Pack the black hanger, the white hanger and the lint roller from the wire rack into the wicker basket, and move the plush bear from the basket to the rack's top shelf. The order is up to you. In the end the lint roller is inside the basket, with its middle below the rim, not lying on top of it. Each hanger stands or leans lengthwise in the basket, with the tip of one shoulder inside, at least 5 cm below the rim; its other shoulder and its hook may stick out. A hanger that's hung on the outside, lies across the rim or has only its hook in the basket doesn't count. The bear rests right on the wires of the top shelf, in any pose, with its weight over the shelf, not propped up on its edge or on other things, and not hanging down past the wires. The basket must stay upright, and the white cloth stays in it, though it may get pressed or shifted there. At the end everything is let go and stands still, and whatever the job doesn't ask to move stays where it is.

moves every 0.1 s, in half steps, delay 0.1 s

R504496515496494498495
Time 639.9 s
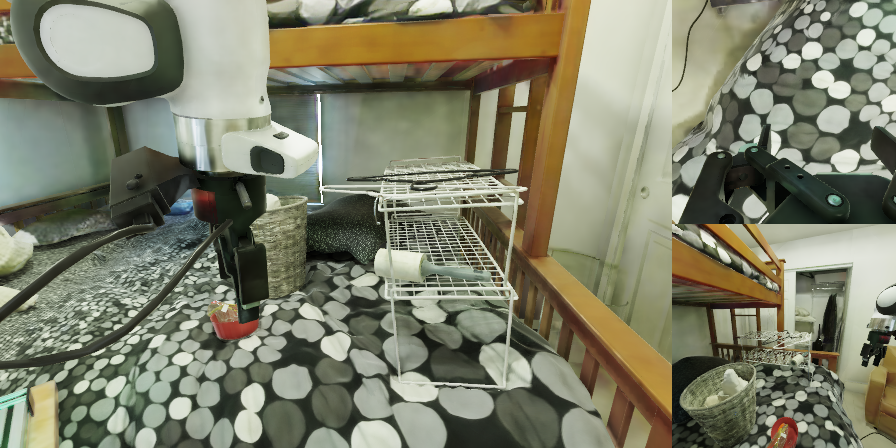C518 R471554347492599515451483586088e370445301

R506490531495488495495
R514484554489478493500
R522476571483470490500
R532472582479466487500
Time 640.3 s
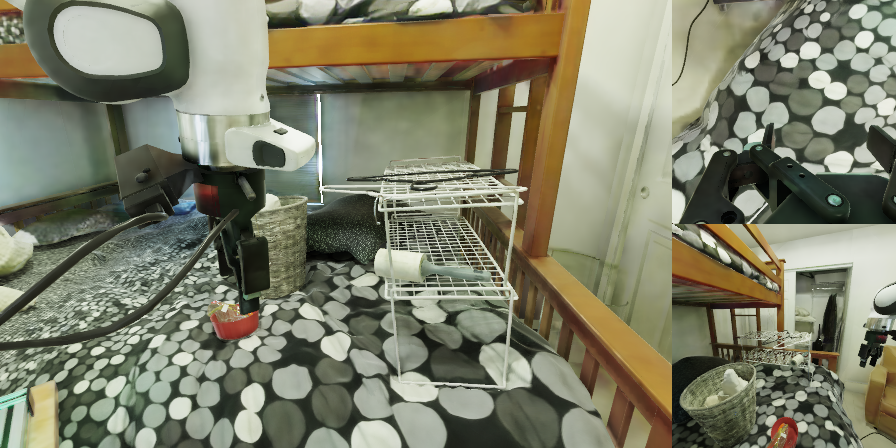C518 R470553352493599512444487581083e371444302

R536470589477464487500
R533474574481470490500
R535474575481470490500
R535474577479470489500
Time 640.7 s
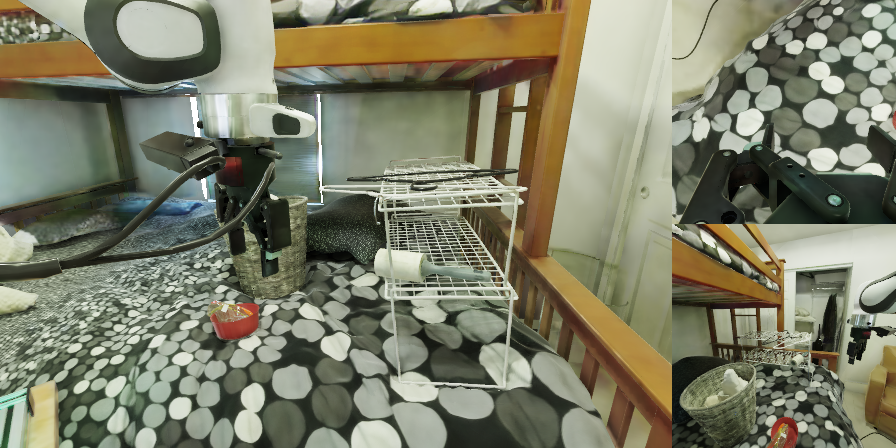C518 R473549365499600502429497571083e376443306

R532474566481474492500
R529472574481472492500
R531470578479470491500
R528472568481472492500
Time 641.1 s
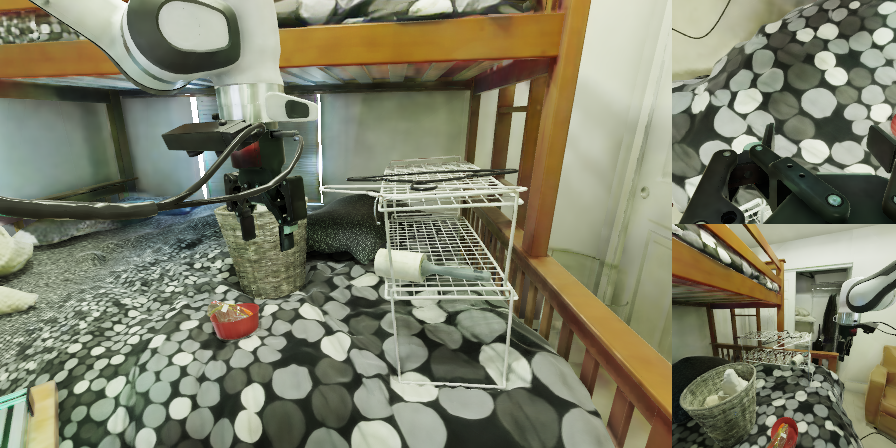C518 R476546376505600495419507559083e381442311

R529472574479470491500
R531470578477468491500
R528472568479472491500
R529470576479470491500
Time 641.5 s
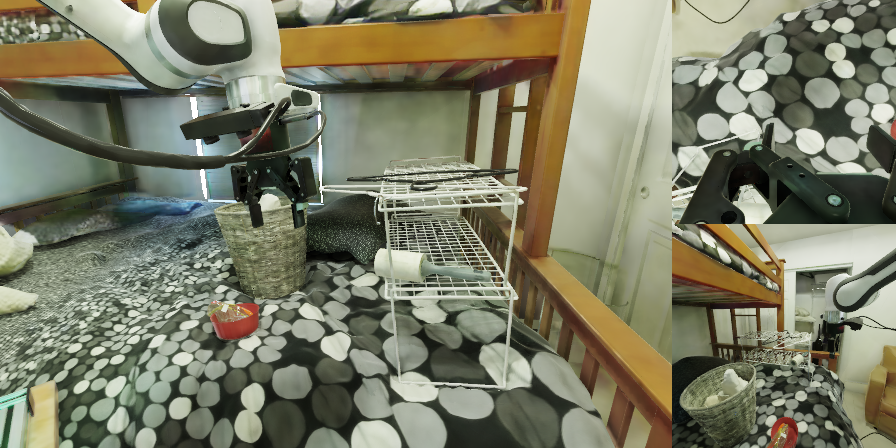C518 R479543387512599488412516545083e386442317

R531470578479468491500
R530472570481470492500
R531470576481468492500
R533468580479466491500
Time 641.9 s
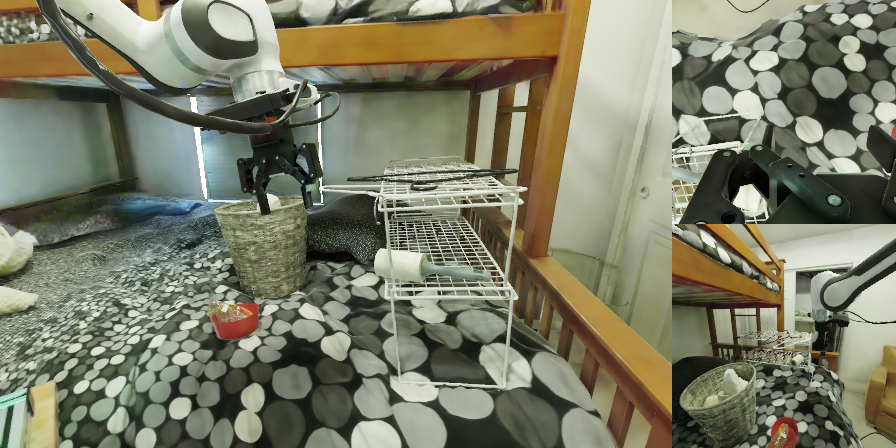C518 R481540398519597483408524530083e391442323

R530470572481470492500
R531470578479468491500
R532468582477466491500
R531470574481470492500
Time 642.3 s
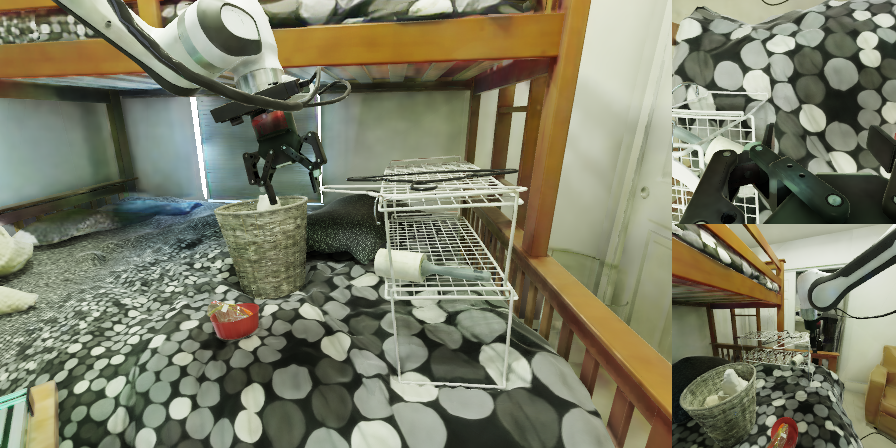C518 R484536409528594478406531512083e396444330

R533470580479470491500
R534468585479468491500
R531470576481470492500
R531468582481468492500
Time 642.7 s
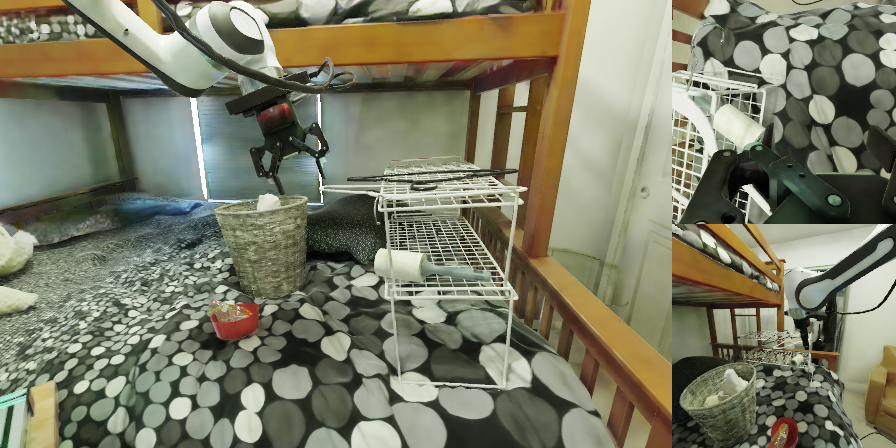C518 R487533420536590476407536494083e400446336

R532468586479466489500
R529470576481472490500
R531470582479470489500
R532470588479468489500
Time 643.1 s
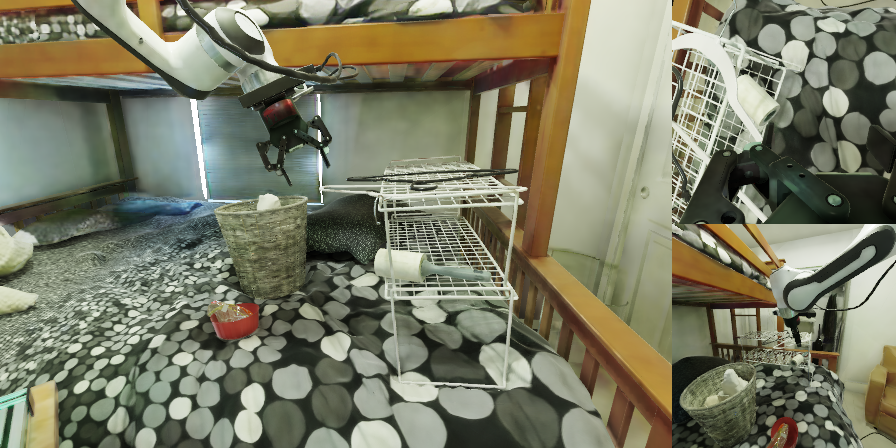C518 R490530431545586475411540477083e404449343

R531472578481472492500
R532472584481470490500
R534472589479468489500
R531476578481472490500
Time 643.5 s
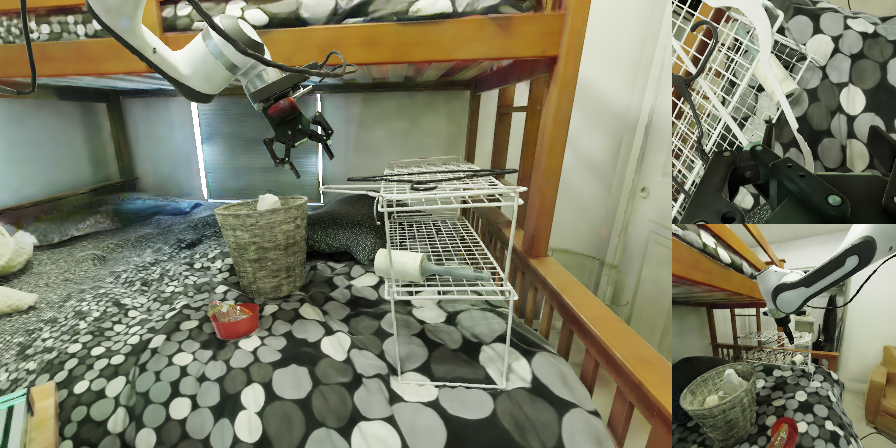C518 R493527443554581476419542460083e407453350

R530478584479470489500
R532478588479466489500
R529480576481472490500
R529484582481470490500
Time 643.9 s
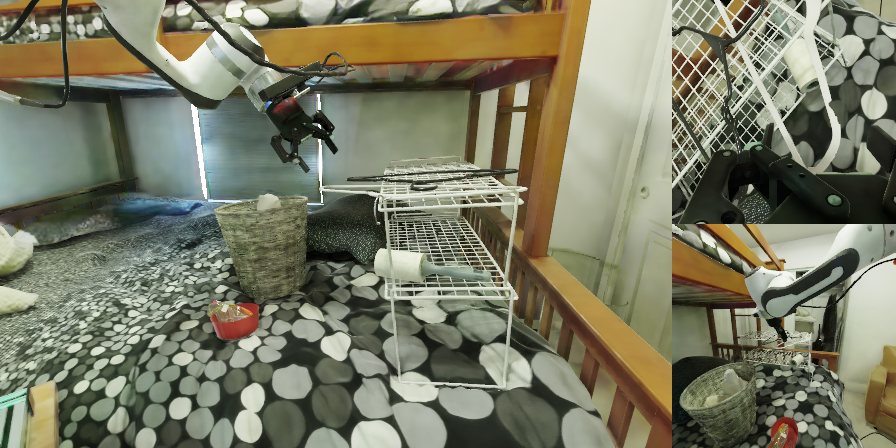C518 R496526454562576479429542443083e410458357

R532486586479468487500
R527486574483474490500
R531492582483470490500
R534494589481466488500
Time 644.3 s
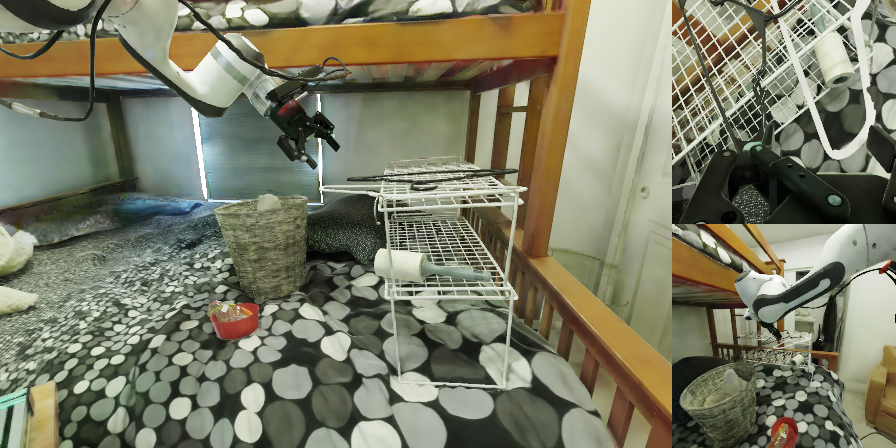C518 R498525464568571482440540430083e412463363

R531494574485472490500
R531500580487470488500
R531504578487470488500
R531502576487470488500
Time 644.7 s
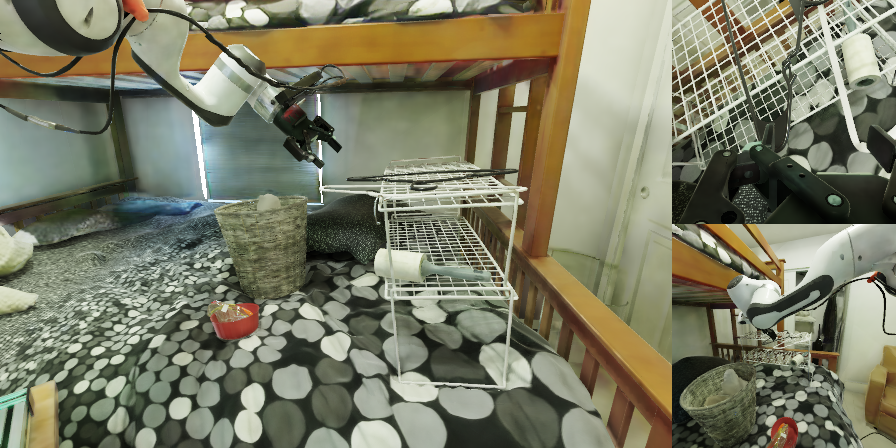C518 R501526473574566487453536419083e413468369

R527500560491476491500
R524500553493480493500
R523498547495482493500
R523496545495482493500
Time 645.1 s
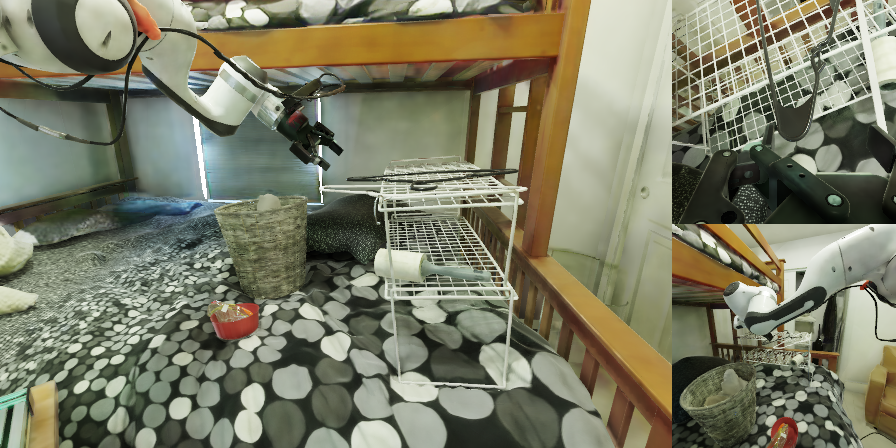C518 R503529479577563491462533413083e414472372

R521498543497484492500
R520498539497486492500
R518498536497486494500
R518496534497486494500
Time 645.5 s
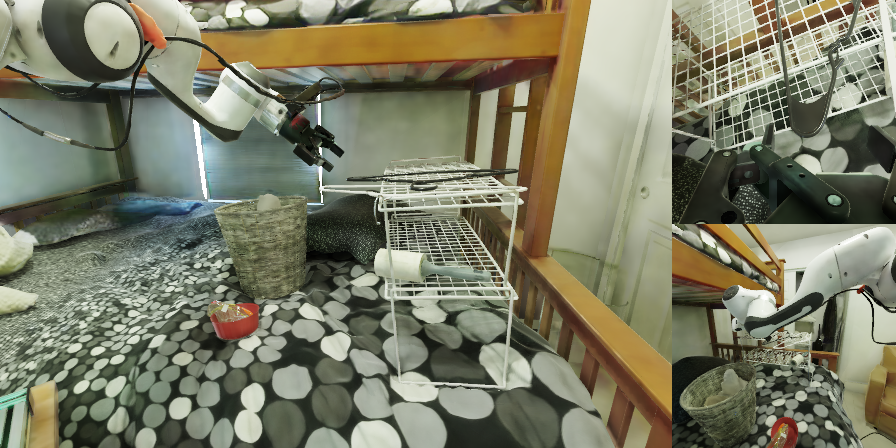C518 R504530483579562494468532411083e415474373

R518494534497486494500
R517492530499490494500
R515490524498492496500
R512490522500494496500
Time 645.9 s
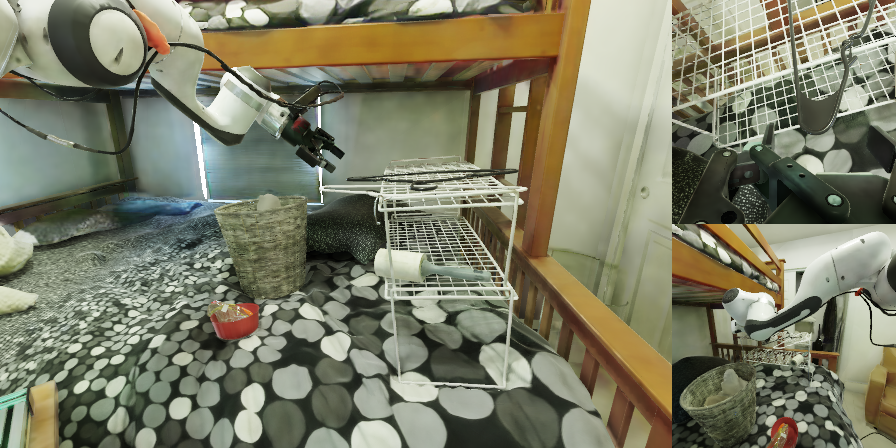C518 R505531485579561496472530409083e416475374

R512488518500496496500
R512488518
R512488516
R510490515
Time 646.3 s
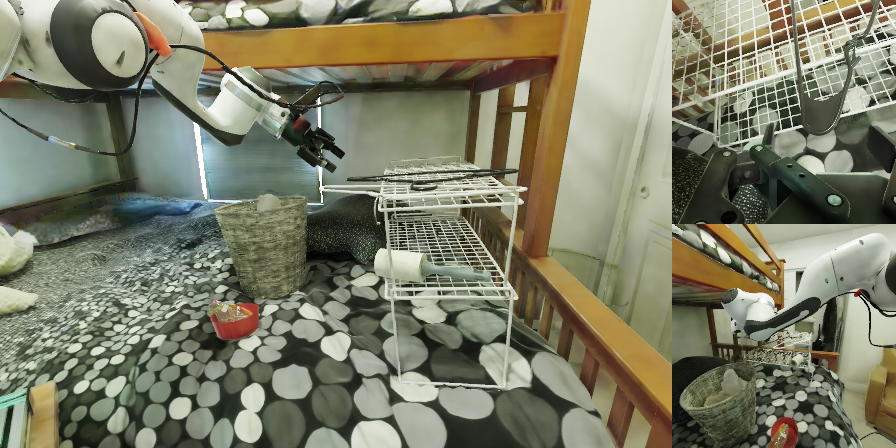C518 R506530486580560497473530409083e416476375

R507494511
R503498506
hold
hold
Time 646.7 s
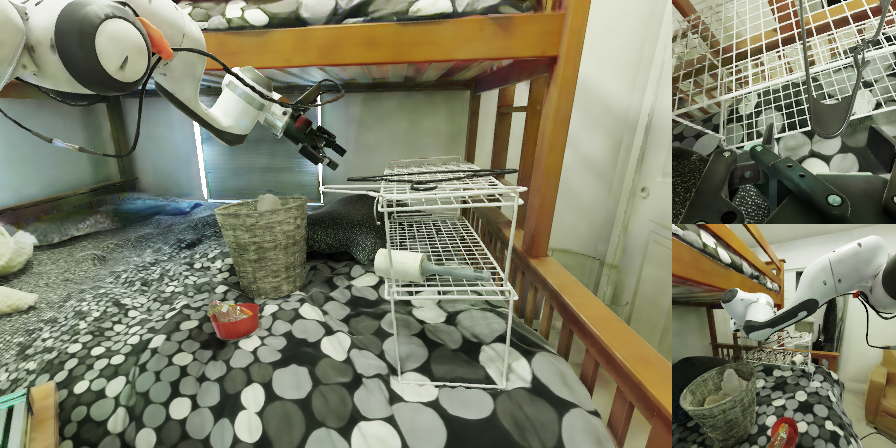C518 R507530487580559498474531408083e416477376

hold
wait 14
R518514484496498502500
R538528470490498503500
R557542462487498505500
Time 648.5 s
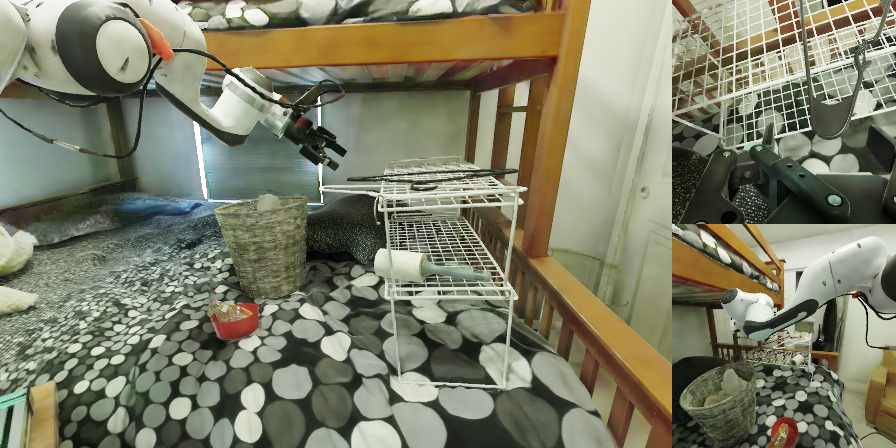C518 R508530486581559497475529408083e417477376

R563550463487498507500
R558550471489496507500
R539542480493496505500
R529536489495498505500
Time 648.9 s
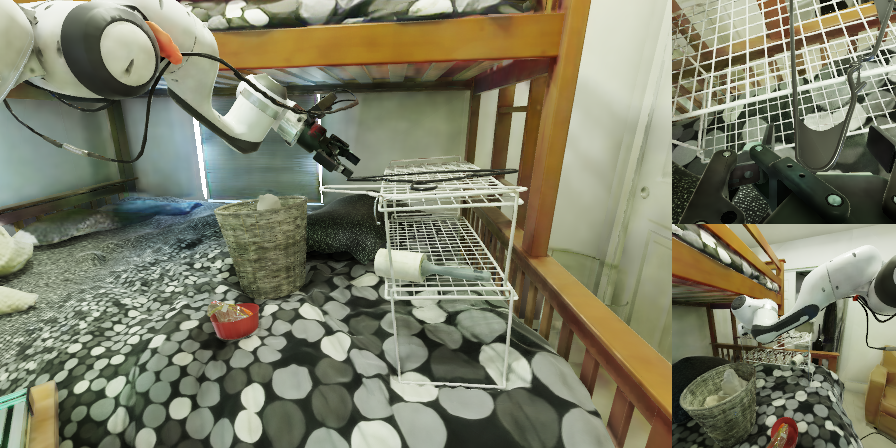C518 R518536481580560493475523406083e420479375

R521532494
R518528498
R520526500
R520524500500498504500
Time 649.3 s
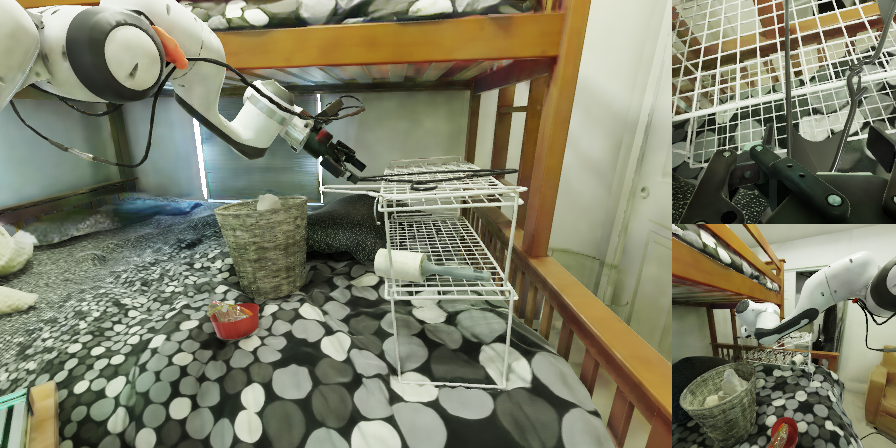C518 R520539479580560492475522406083e421480375

R520522500
R520522502
R520522502
R518518504500498504500
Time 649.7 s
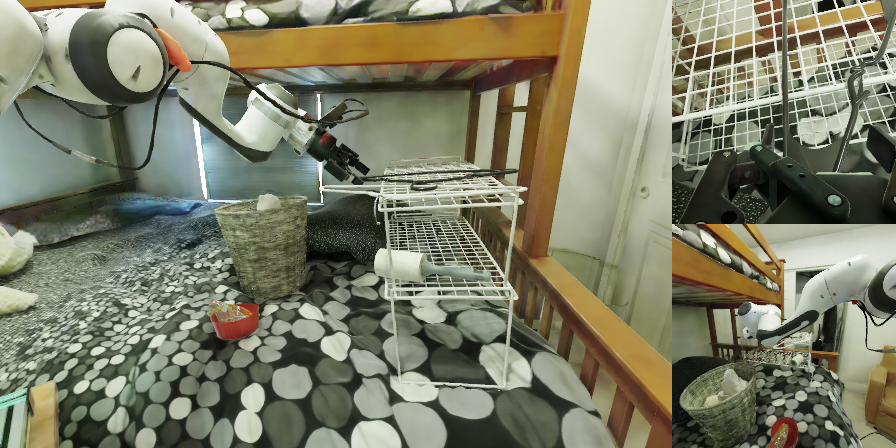C518 R523541478580560492475521405083e422481375

R513514506
R509510507
R507508511
R505508511
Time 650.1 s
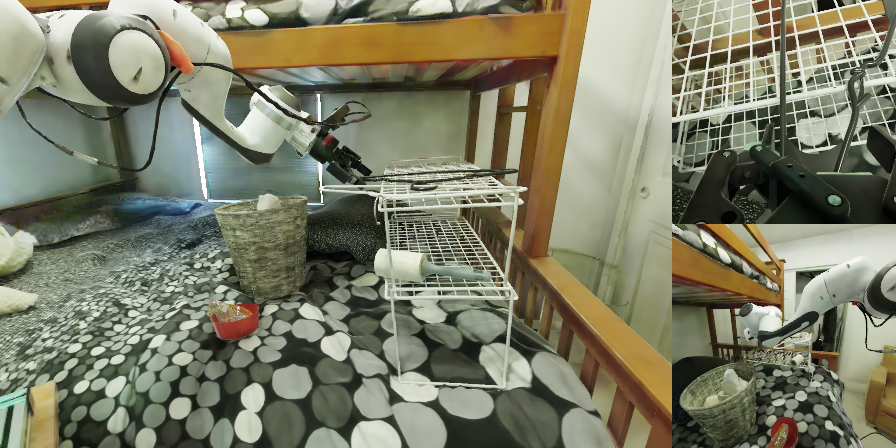C518 R524542478579560492476520405083e423481375

R505508509
R503508506
R502506504
hold
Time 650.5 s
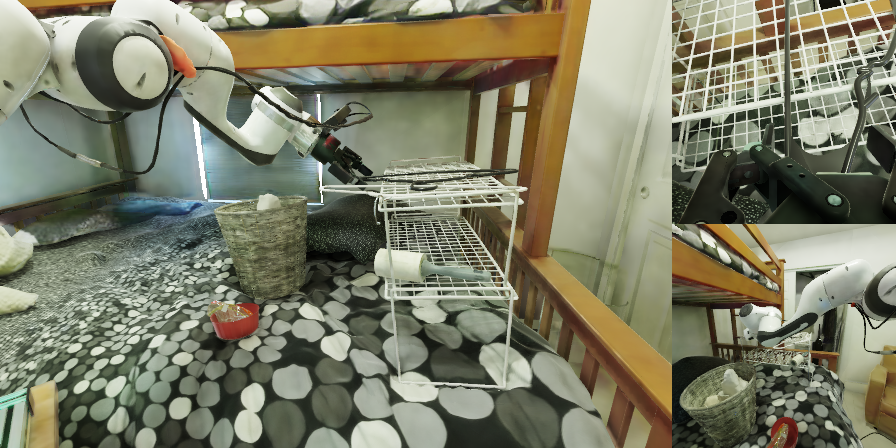C518 R525542479579561493476520405083e423483375

hold
hold
R496500500
R496500498
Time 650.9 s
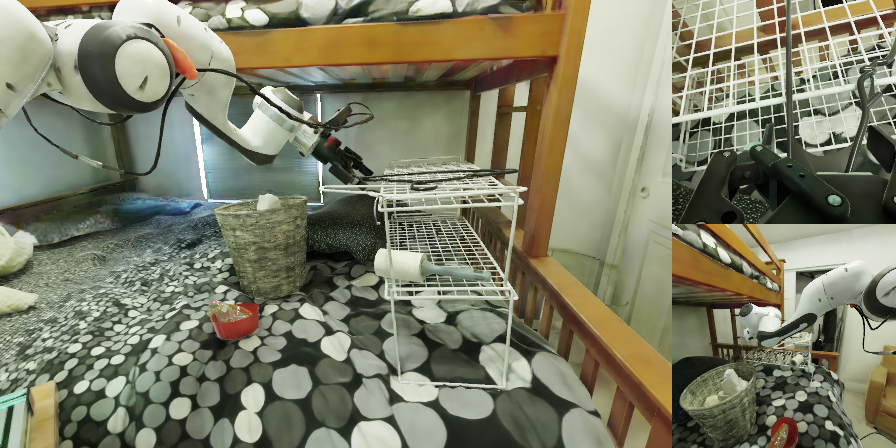C518 R525543479579561493476521405083e423483376

hold
hold
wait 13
R498496498
R498496498500502500460
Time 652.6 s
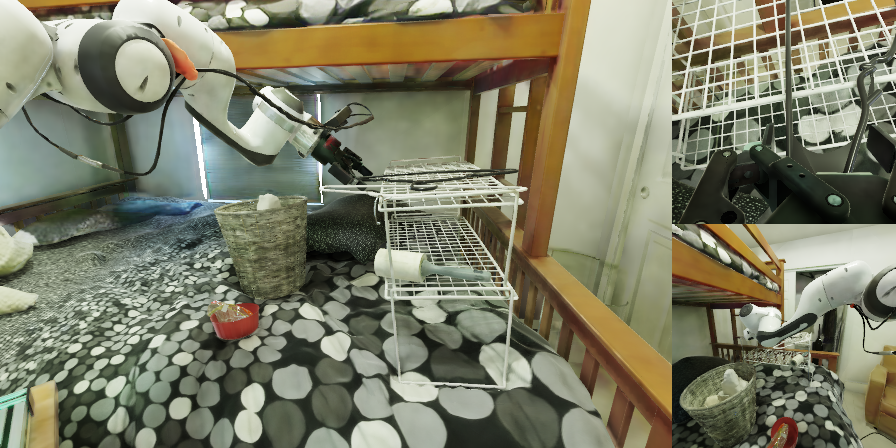C518 R524543479578562493476520405083e424483376

R500498498500502500460
R500500498500502500460
R500500498500502500460
R500500498500502500460
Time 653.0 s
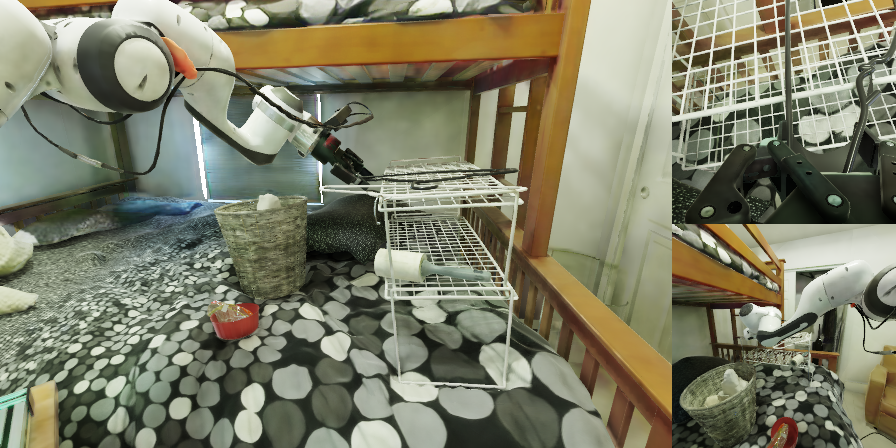C518 R524542479579562493476521405059e423483375

R500502498500502500460
R500502498500502500460
R500502498500502500460
hold
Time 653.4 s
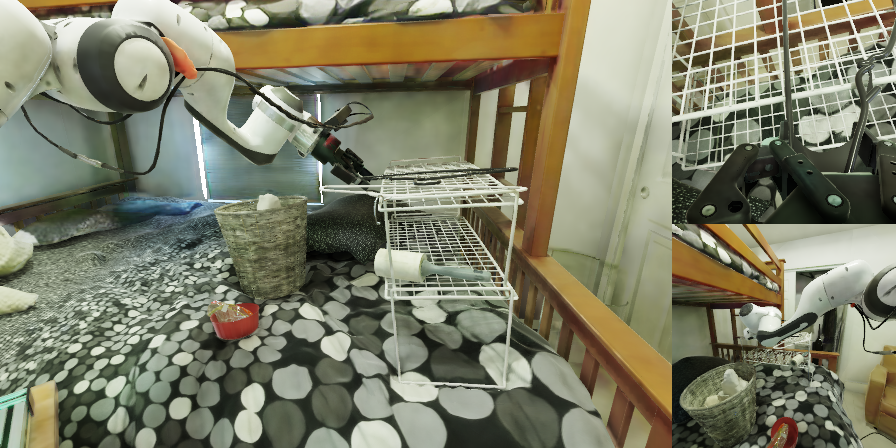C518 R524542478579561493475520405059e423482375

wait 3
R496480500502500500490
R492458499506500503490
R488422497515500506490
R485390494523500511490
R483362488532500516490
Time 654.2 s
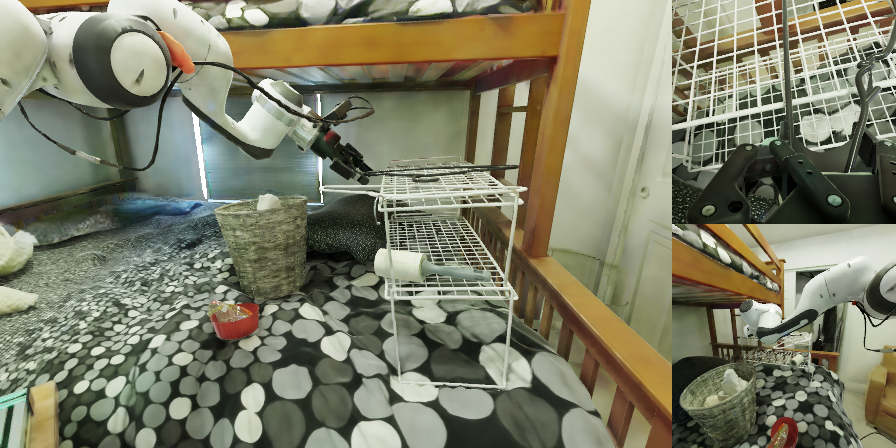C518 R523536479577564495473525407059e423479373

R484346484540500521490
R484344484544498523490
R486350484548496524490
R488360486548496524490
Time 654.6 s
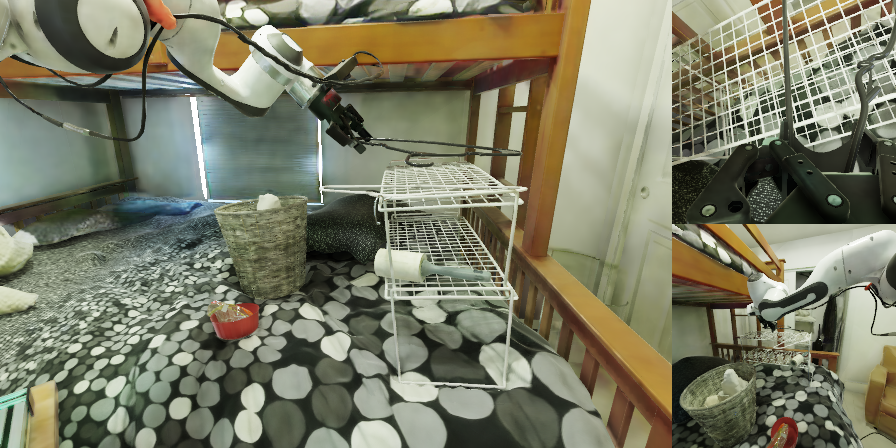C518 R521513476569572506465541416059e422469365

R490370487550498524490
R491376487550500524490
R493378489550500524490
R495382487548500524490
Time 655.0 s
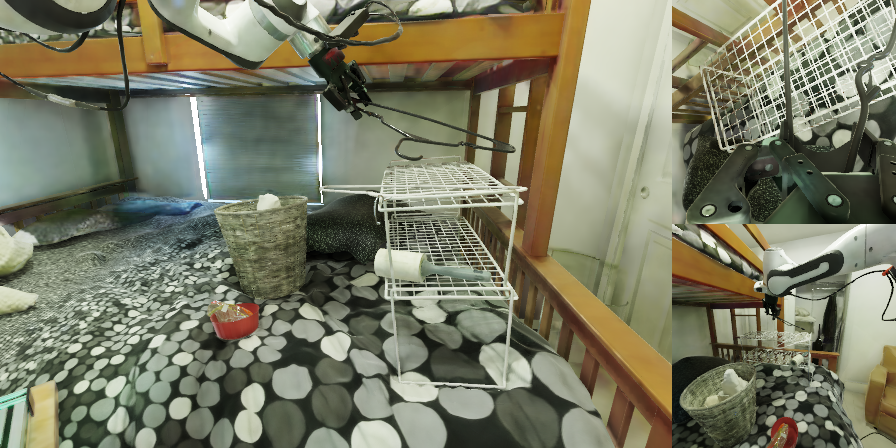C518 R519493473558578523455554429059e421462356

R497384488548502524490
R502386486548504524490
R504386486548506524490
R508388487548506524490
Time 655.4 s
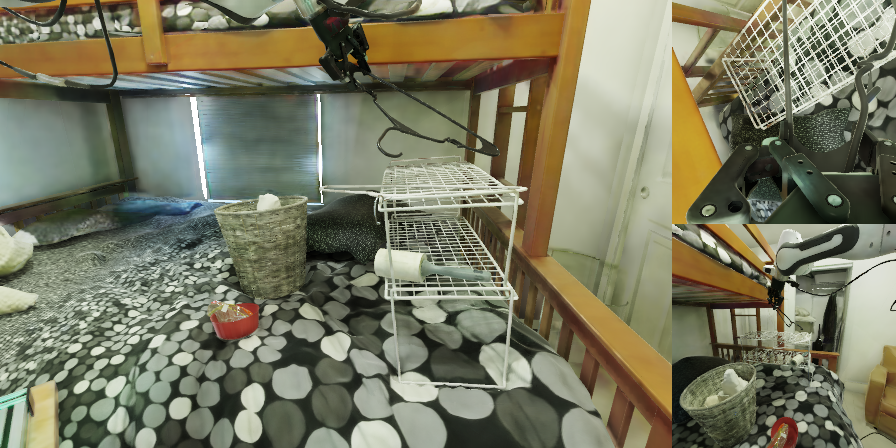C518 R517478470546579539443561445059e420457349

R512390485547508526490
R516394486545508526490
R518398484545510528490
R518408482541512527490
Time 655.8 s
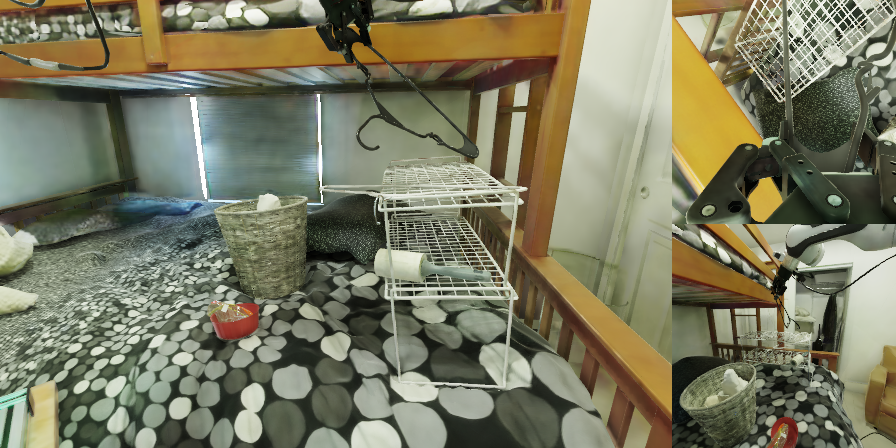C518 R516464467536576554430561462059e419455345

R516418482539512527490
R516442486526510519490
R513462491515506510490
R513476495508504503490
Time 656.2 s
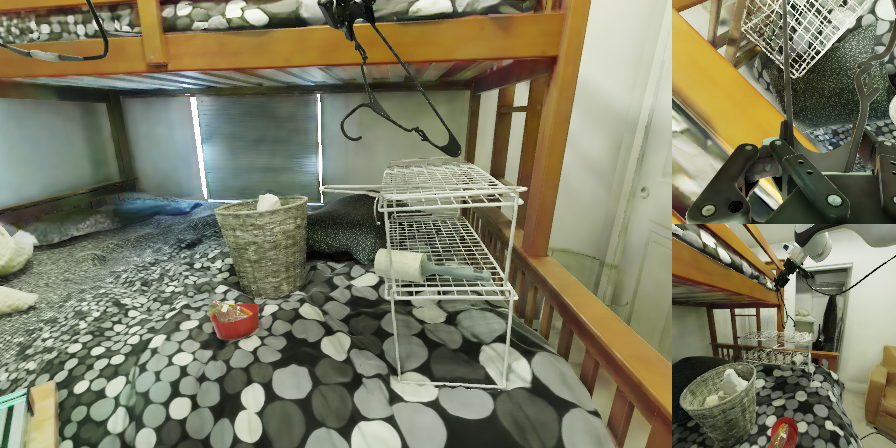C518 R517456465530571563422557474059e420454343

R510484499
R512484497
R515486496
R515486496
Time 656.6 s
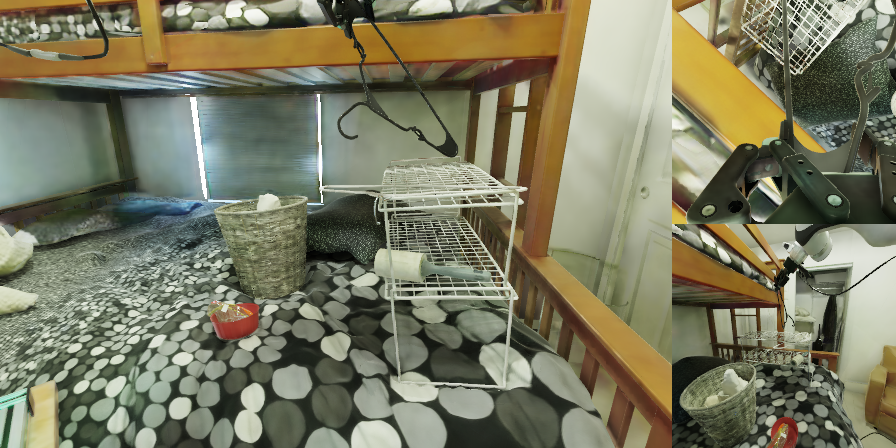C518 R516455465530571564421556475059e420454342

R512490497
R508494501
R505498505
R503502506
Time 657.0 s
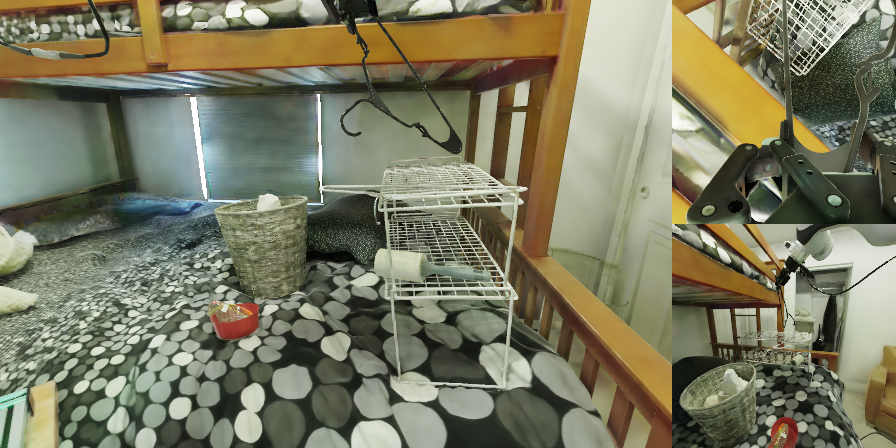C518 R518453464531570564421557476059e420454342

R503502506
R502502504
hold
hold
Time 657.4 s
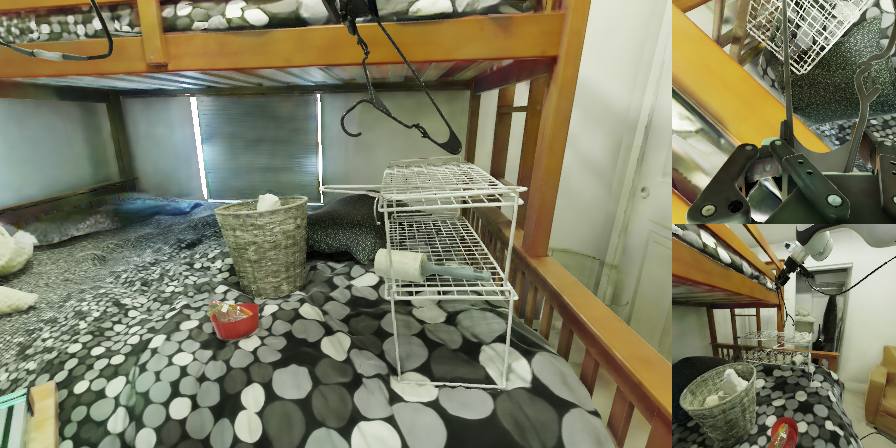C518 R518454465531570565421557476059e421455343

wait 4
R485490504503502506490
R471478509509506513490
R452464514515510526490
R436456515518514534490
R428454514521516543490
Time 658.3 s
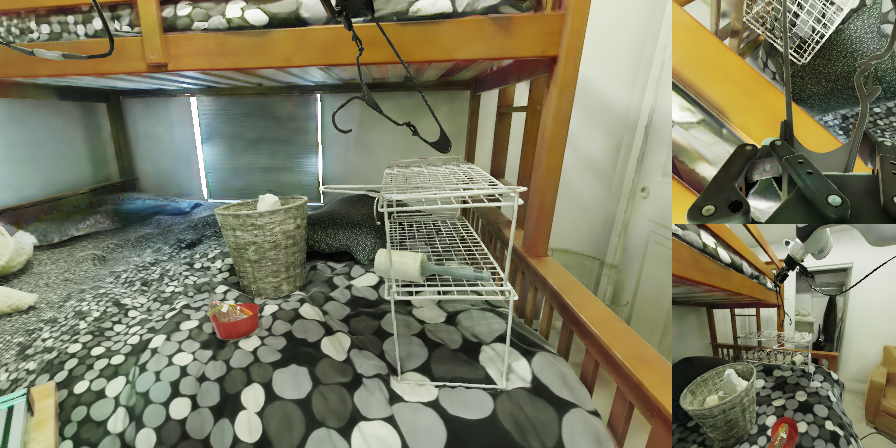C518 R514450468527568569416551482059e420455343

R426456511523518547490
R430464510522520549490
R437474507522522549490
R445490504520522551490
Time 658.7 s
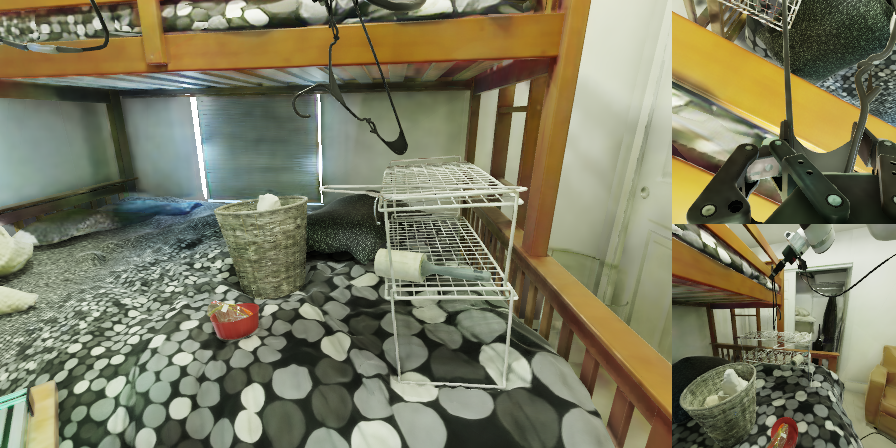C518 R504442471517563576406533495059e418453342

R452504500520522551490
R464518498520524551490
R474528497520526549490
R484546496518526549490
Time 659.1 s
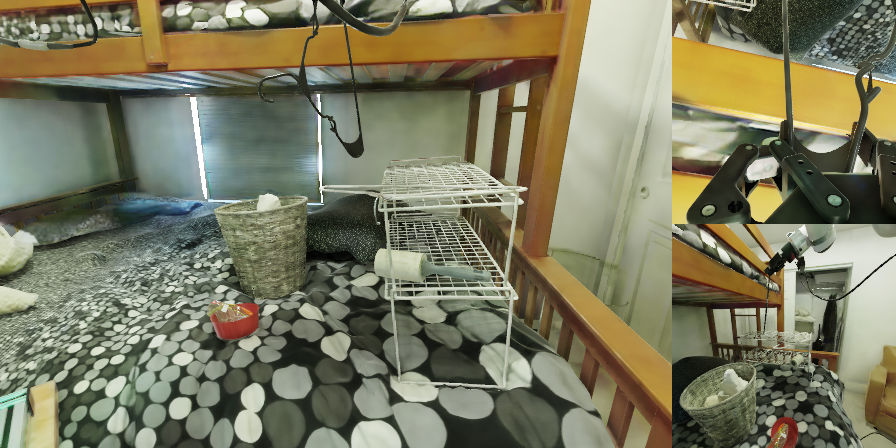C518 R498441474508556582400508504059e416452341

R491558495518528549490
R498576496516528550490
R505590495514530550490
R506602499510530548490
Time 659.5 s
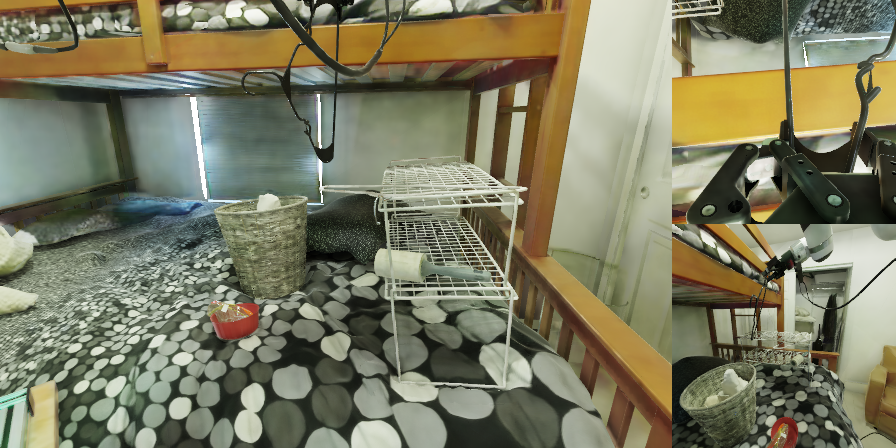C518 R498449477502549587402482513059e415451339

R506608501509530543490
R502596500506526537490
R496594503502524532490
R493594509500524530490
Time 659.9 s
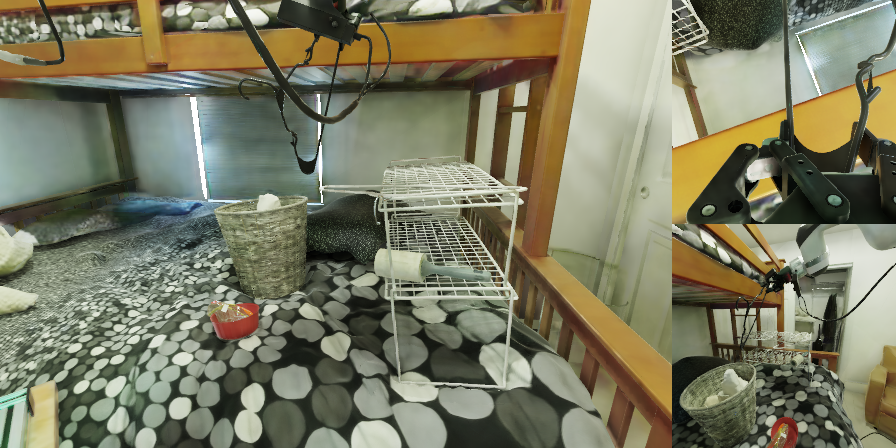C518 R499462480502545589410462520059e414451339

R492596517498524530490
R493576511497520522490
R490576519495520522490
R487578525495520522490
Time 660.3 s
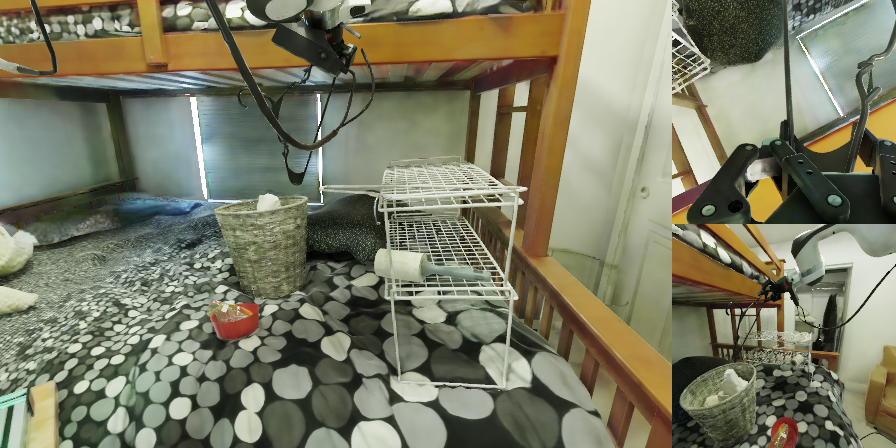C518 R497473483503545589416452527059e415451340

R484586532495520522490
R481592538492520519490
R479596540490520519490
R479592540488520517490
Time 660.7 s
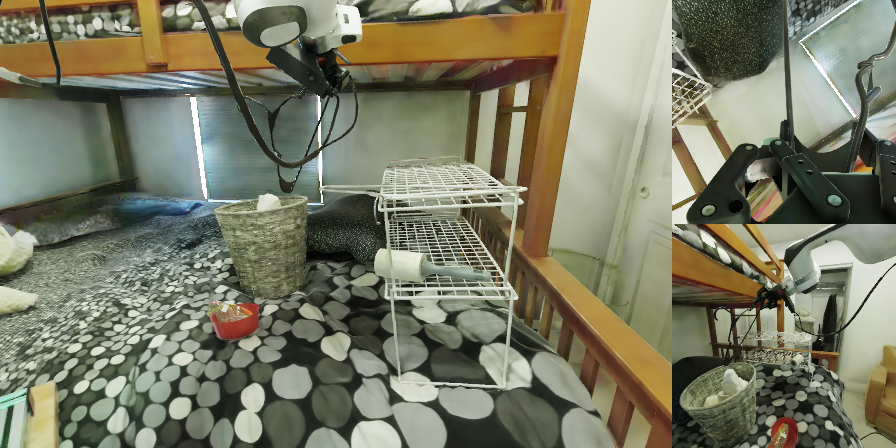C518 R493485490504548588424444533059e416453344

R479590540486520514490
R479588538484520512490
R482582534485520510490
R482582536483520508490
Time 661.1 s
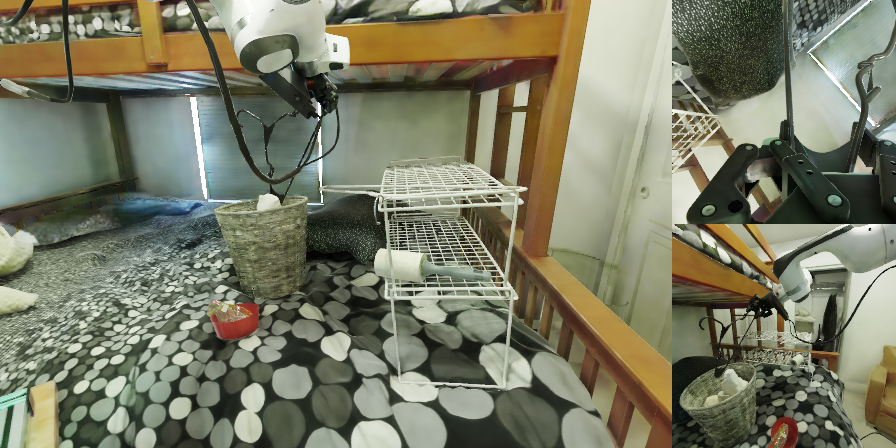C518 R488497498505553585431441541059e417456349

R481582538483520506490
R484572534483518504490
R483572538484520502490
R485570541482520500490
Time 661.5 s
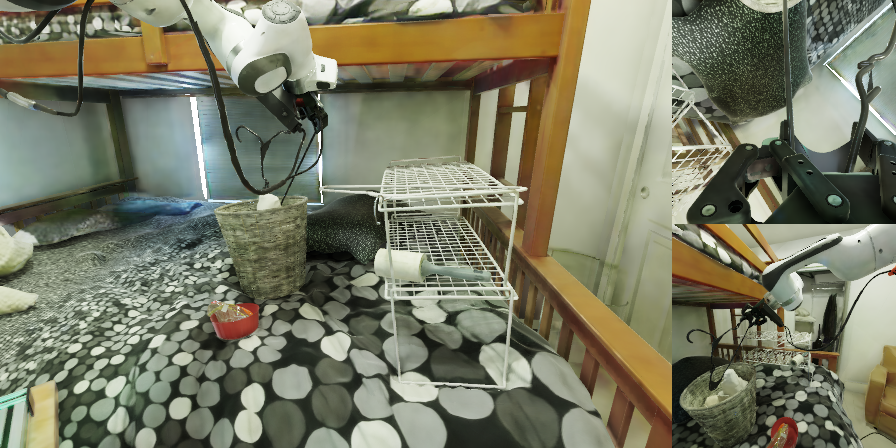C518 R483508504508561579436443551059e417459355

R494552532486518498490
R494552534484518498490
R496554534482520496490
R496562534479522493490
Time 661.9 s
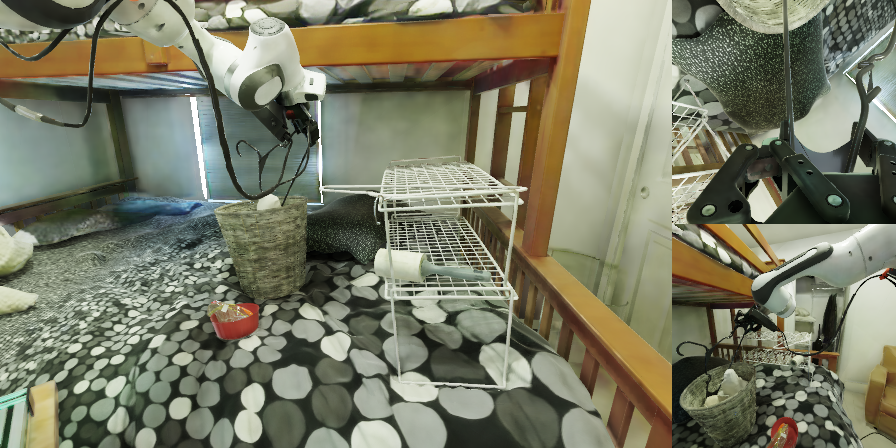C518 R480517509514567573439448560059e415463362

R490568535477522493490
R490576535473522493490
R492578531471522490490
R499578526473522489490
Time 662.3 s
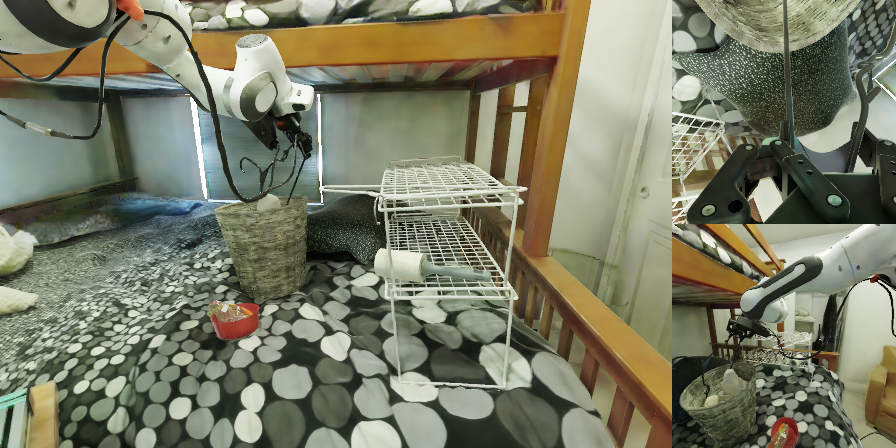C518 R475529514522575562443458571059e411468370

R504572521477520489490
R509562513481518490490
R513542506485514492490
R518532500489512493490
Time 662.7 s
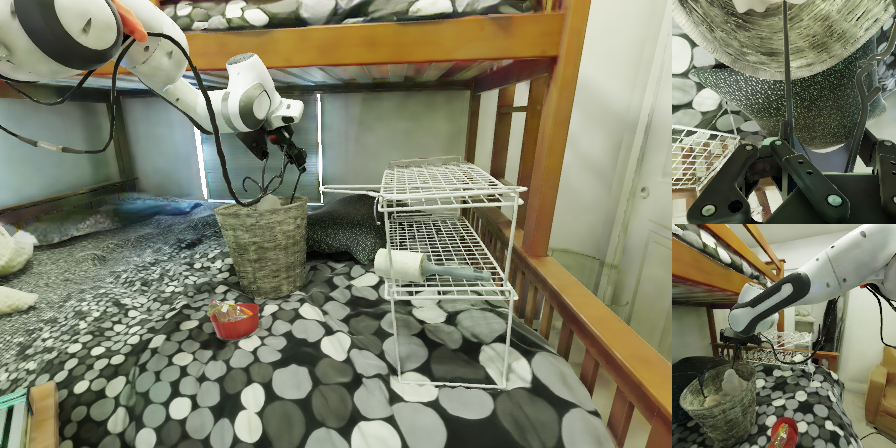C518 R472539518529580553446468578059e407473376

R519526496493510495490
R519524494493510495490
R517524492493508495490
R515526490493508495490
